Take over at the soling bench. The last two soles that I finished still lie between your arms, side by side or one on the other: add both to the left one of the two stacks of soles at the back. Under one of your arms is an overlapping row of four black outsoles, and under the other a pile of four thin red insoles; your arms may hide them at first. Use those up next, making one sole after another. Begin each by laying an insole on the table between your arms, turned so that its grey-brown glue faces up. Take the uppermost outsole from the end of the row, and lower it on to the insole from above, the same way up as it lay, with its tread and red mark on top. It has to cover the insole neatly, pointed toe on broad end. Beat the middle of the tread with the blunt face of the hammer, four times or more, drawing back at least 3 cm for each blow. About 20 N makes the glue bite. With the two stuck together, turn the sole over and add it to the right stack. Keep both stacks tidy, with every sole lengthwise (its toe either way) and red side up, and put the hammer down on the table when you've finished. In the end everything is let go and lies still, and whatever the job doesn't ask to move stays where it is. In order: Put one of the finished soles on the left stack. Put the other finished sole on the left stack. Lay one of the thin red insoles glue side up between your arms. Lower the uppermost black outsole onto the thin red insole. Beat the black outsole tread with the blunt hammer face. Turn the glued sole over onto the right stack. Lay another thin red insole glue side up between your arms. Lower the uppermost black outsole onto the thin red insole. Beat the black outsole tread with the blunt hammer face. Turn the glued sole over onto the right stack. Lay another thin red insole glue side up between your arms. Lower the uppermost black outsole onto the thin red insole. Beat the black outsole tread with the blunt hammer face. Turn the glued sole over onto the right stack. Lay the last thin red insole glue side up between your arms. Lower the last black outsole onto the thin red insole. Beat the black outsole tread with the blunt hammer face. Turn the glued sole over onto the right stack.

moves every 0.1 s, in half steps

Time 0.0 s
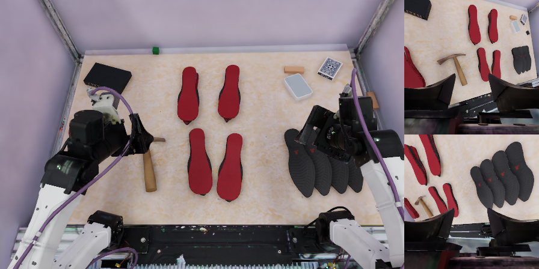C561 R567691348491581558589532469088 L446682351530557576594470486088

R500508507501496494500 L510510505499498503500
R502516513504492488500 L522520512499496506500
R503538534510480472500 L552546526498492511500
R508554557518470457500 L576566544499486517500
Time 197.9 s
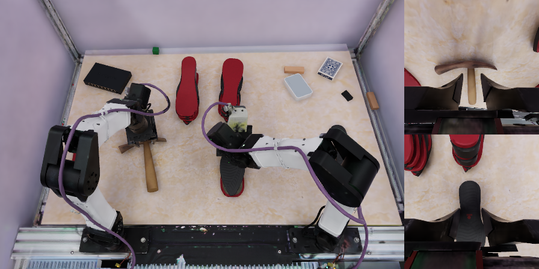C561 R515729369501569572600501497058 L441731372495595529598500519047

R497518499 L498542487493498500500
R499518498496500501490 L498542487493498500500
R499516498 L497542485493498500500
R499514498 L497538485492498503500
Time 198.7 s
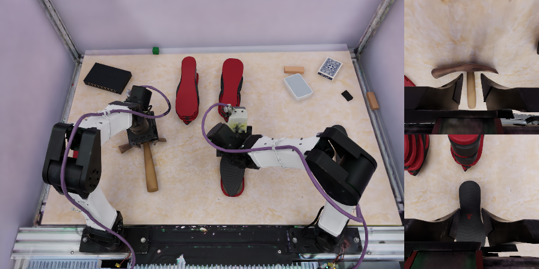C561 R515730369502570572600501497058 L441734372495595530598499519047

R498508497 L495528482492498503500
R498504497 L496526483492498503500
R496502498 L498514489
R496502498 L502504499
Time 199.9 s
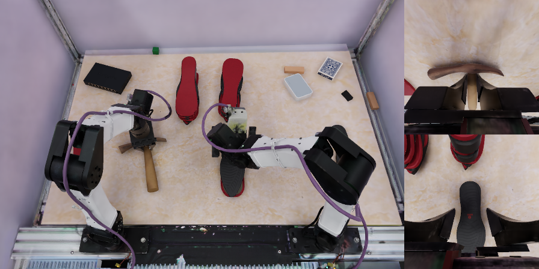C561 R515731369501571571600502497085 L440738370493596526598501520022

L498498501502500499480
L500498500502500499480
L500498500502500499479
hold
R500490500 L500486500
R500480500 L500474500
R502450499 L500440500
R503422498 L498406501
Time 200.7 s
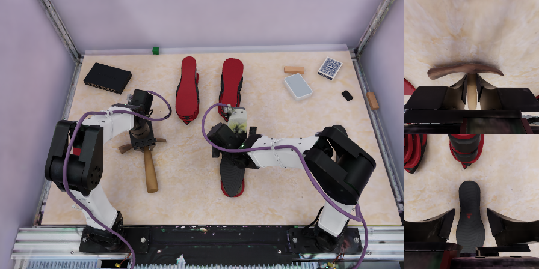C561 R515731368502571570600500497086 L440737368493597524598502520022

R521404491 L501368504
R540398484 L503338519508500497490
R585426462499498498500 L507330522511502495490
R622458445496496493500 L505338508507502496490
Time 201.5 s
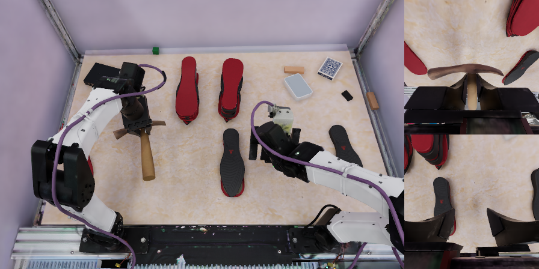C561 R545715357502570572600504493086 L446707368506596526598489517022

R603506442491488489500 L632410464520520420490
R575512451491486489500 L645420463520522413490
R536516464490484488500 L654426465519524409490
R517520475489486490500 L658422471523524404490
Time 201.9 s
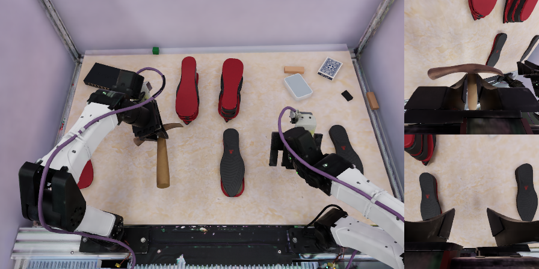C561 R556715352501570572600503495086 L463702360540587528589456509022

R507516481490490492500 L662412478526524400490
R505512485493492493500 L663400482529524395490
R506510487494494494500 L665386486533524393490
R507510488494496494500 L665376486534526392490
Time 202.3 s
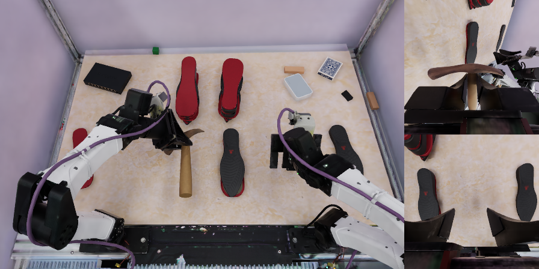C561 R556715351500571570600502498086 L482702354570565528567426503022

R505508490495496496500 L663364482537526388490
R503506493 L660350482538528387490
R502502496 L654344481542526385490
L656346475541528383490
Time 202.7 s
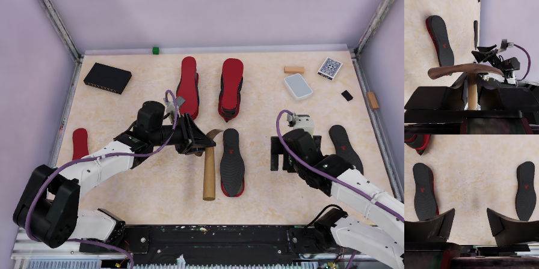C561 R557717350501573569600500499086 L500697352589537527539408496023

L636356471538526394490
L617360464538526401490
L588362467537522414490
L560366471537516428490
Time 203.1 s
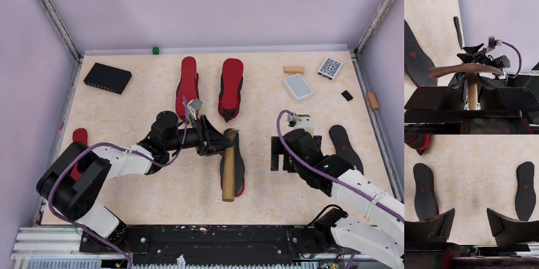C561 R557716350500573569600500499086 L513695350596517523519402493023

L534372478536512441490
L512382490533506455490
L503394498531502463490
L501412497526502471490
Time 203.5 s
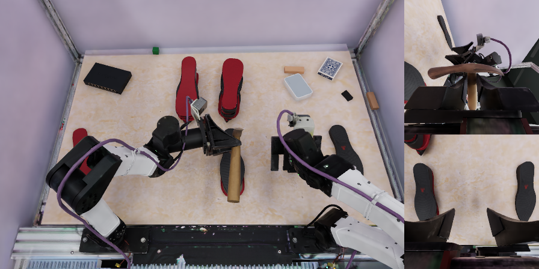C561 R557716350500573569600500499086 L517689348598501520504401488023

L501422497524502475490
L501426497522502476490
L501430497522502479490
L501436497520502480490
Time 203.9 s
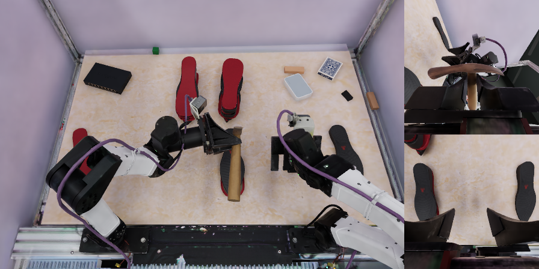C561 R557716350500573569600500499086 L517686348598497520500401485023

L502446499520502482490
L502452499517502486490
L503462501514500489490
L502472503509500492490
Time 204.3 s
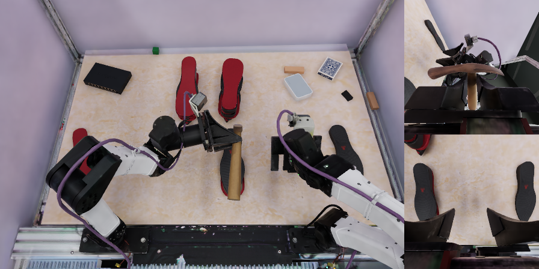C561 R557716350500573569600500499086 L517681347598490518493402479023

L502484503505498497490
L501494502
hold
L501504502
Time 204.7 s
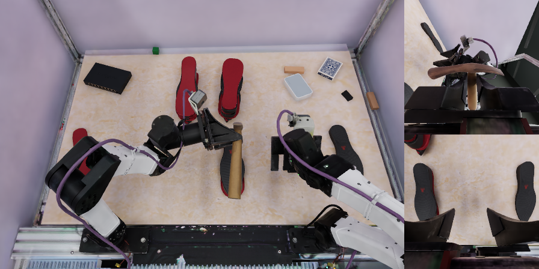C561 R557716350500573569600500499086 L517679347598487517491403477023

L501508502
L501510502
L501510502
L501508502
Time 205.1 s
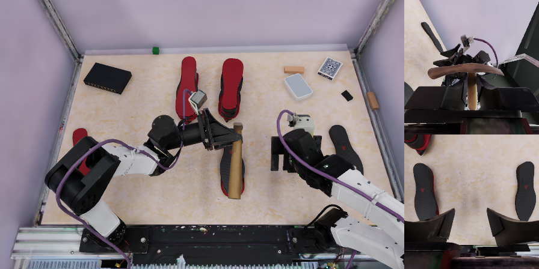C561 R557716350500573569600500499086 L517679347598488517492403478023

L501506502
hold
hold
hold
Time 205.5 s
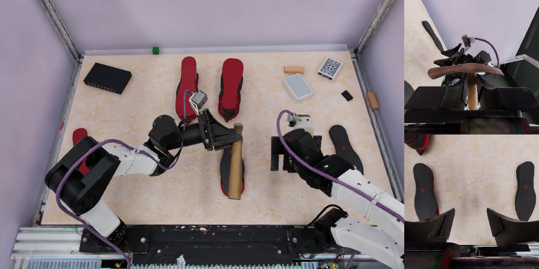C561 R557716350500573569600500499086 L518680347598489517493403478023

hold
L498510501502500499490
L497522499502500496490
L496550498505500492490
L493580497507500488490
L496696498484500520490
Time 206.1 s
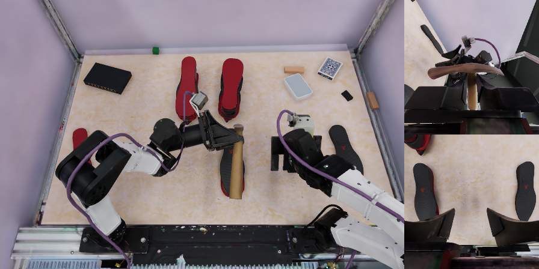C561 R557716350500573569600500499086 L518685348597486517490404475023

L497790495464500547490
L492726491471500540490
L488628489486500523490
L482434488516498485490
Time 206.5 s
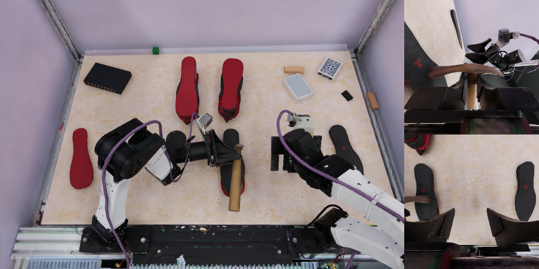C561 R557716350500573569600500499086 L519712348599502516504401487023

L478328488526498464490
L477328486525498462490
L479356485525500465490
L486550490494500506490
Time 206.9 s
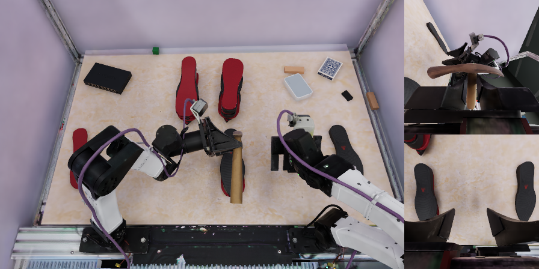C561 R557716350500573569600500499086 L518689347597485517490404473023

L497728499465500545490
L497726499463500546490
L491662494471500533490
L482450488507502488490
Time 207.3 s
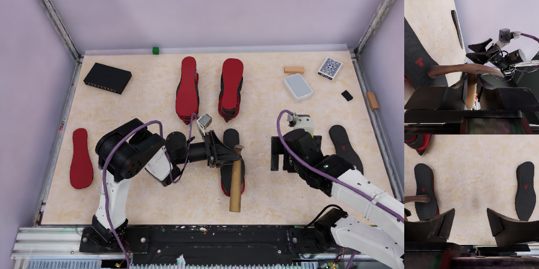C561 R557716350500573569600500499086 L519712348599502517505401487023

L479324490525498462490
L478324488525500462490
L480354484525500465490
L486548490496502505490
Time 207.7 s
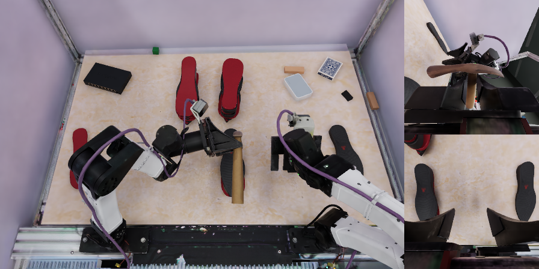C561 R557716350500572569600500499086 L518689347597485518490404474023

L498726497465502545490
L499726498463502546490
L492660491473502532490
L484448487507502488490
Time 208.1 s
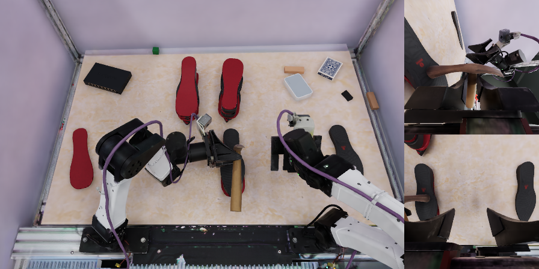C561 R557716350500572569600500499086 L519712348598502518505401486023

L480322487525500462490
L479324485525500462490
L477352484525502465490
L486550490494502506490
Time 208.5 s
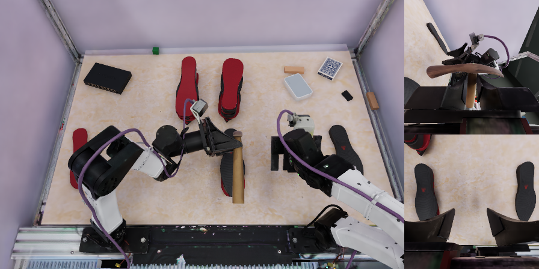C561 R557716350500572569600500499086 L518689347597485518490404474023

L498728497465502545490
L501728497463502546490
L492662491471502533490
L482446488507502488490
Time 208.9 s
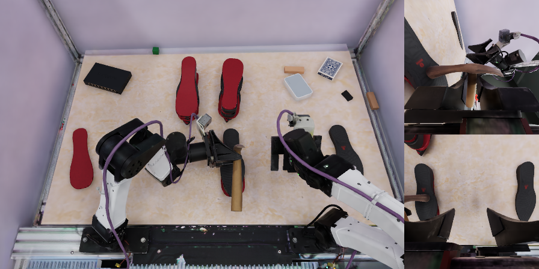C561 R557716350500572569600500499086 L519712348598502518505401486023

L480322487524500463490
L479324485525502462490
L479354483525502465490
L486554490494502506490
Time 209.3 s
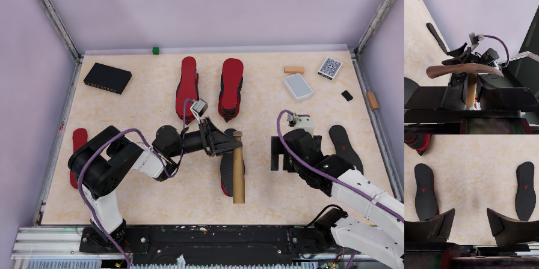C561 R557716350500572569600500499086 L518689347597485518490404474023

L499728498463502546490
L499726498463502546490
L492658491473502532490
L484448487508502487490
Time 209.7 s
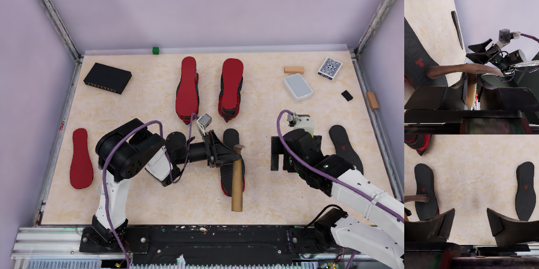C561 R557716350500572569600500499086 L519712348598502518505401486023

L480324487525500462490
L451312487525500465490
L422328486522500471490
L392426499503496508490
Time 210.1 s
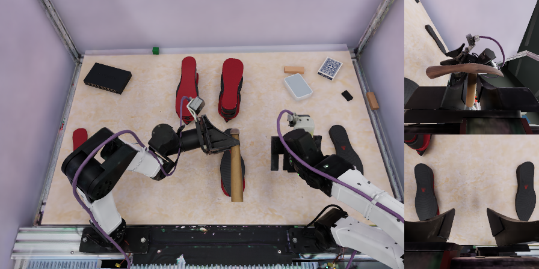C561 R557716350500572569600500499086 L516686348597484518489405472023

L379530516480492546490
L383598529461486576490
L386630526452486588490
R484500505 L385646522448486596490
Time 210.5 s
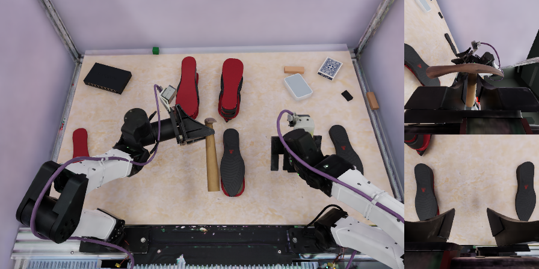C561 R557716350500573569600500499086 L497683354595504530513405473023

R467500512 L378644522446486600490
R424498526 L362632523448484603490
R382488543507502503500 L347622518449484605490
R350476559513504506500 L339620509450484607490
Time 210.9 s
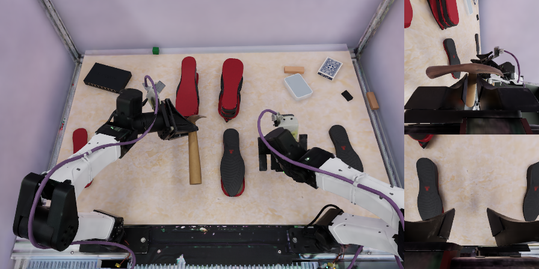C561 R549720351501576565600496502086 L486692362585538537545412487023

R341474568517510508500 L338622500447484606490
R344476568518514510500 L341628491442484602490
R349480565517514511500 L353630479438484595490
R387500550513512508500 L358620476441484589490
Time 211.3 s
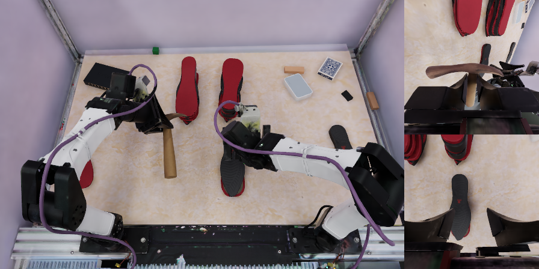C561 R521720362500573568600498501086 L462704371546580538584447508023

R424518533512510507500 L359602482446482585490
R465526516509508503500 L373594485454484575490
R484524508508506502500 L388592482457484566490
R489510505507504503500 L418598470463488546490
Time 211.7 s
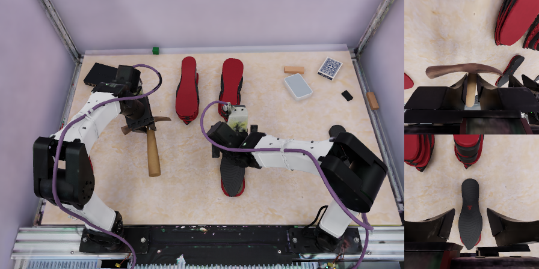C561 R515724365501571570600500498086 L447714375513594531596480521023

R494504499 L442600462466492529490
R499504496 L461586459472496516490
R503506493 L471580455475498509490
R505506492 L476568449473498506490
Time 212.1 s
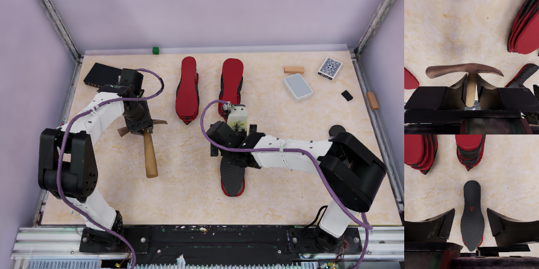C561 R514723366500570571600502498086 L444720376505595530597487523023

R505506492 L478558448472498504490
R505508492 L481552448472498504490
R505508492 L480552447470498505490
R504506495 L480552444470498505490
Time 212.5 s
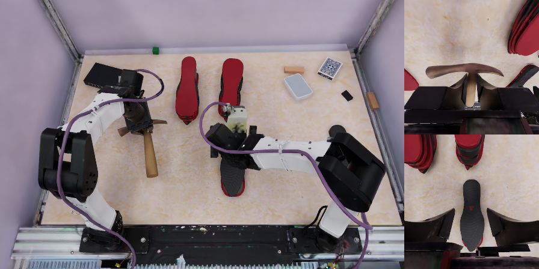C561 R514724365501570571600501497086 L443721377505595531597488523023

R503502498 L482552443469498504490
L483546444472500504490
L488530455478500503490
L495510470487500502490
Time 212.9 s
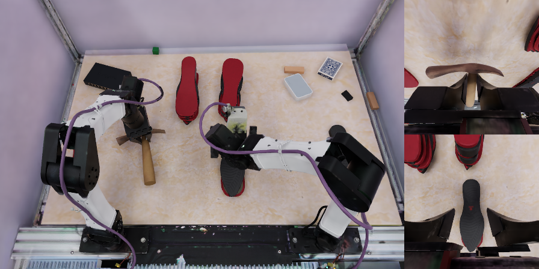C561 R514724365502570572600501497086 L441727371502598521597492525023

L499500484493500500490
L500498493
L501498494
hold
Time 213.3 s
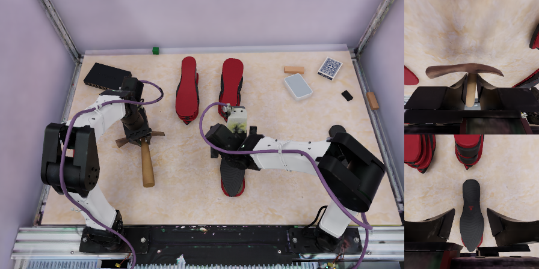C561 R514724365502570572600501497086 L440727370502598518597493525023

hold
hold
L501498502
L502498503
L502498503
L502498503
L501498502
L501498502
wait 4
R500514500 L501512502503500501490
R500528500 L499524503507498503490
R500528500 L499526503507498503490
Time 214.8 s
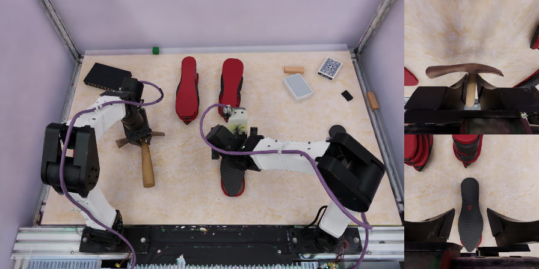C561 R515726364503571571600499497086 L440729369502598519597493525023

R495532503 L498530501507498503490
R491526508 L501528504508498505490
R489524509503502505500 L500528507508498505490
R489522509503502505500 L500526507508496505490
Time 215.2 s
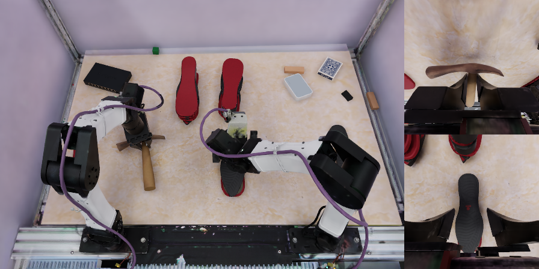C561 R516731364504571570600498497086 L440732369502598520596493525023

R489518509503502505500 L498522508508496505490
R491516508504502507500 L500524507508496505490
R491518508504502507500 L499526506506496506490
R493516507504502507500 L499524506506498506490
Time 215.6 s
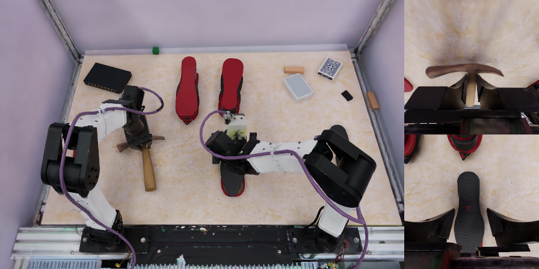C561 R516733364504571570600498497086 L440734369501598522596493527023

R491512508503502505500 L501520504506498506490
R491508508503502505500 L501518504503498505490
R491504508504502507500 L502516503
R492502510504502507500 L502514503
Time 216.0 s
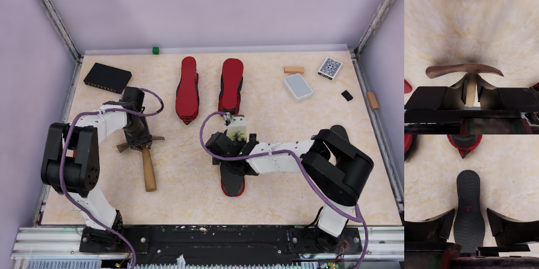C561 R516735364504571570600498497086 L439735369500597523596493527023

R492502510503502505500 L502514503
R491500508503502505500 L503514501
R493500507503502505500 L503512501
R493500507503502505500 L503512501
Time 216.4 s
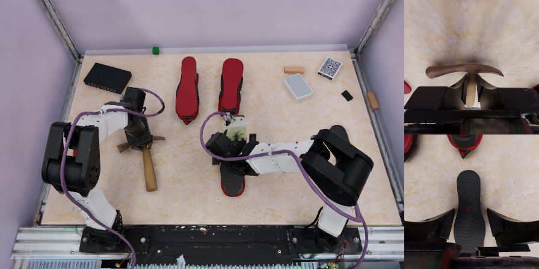C561 R515735364503571571600499497086 L440736370499597524596494527023

R493500507 L500508500
R496500505 L498504501
hold
hold
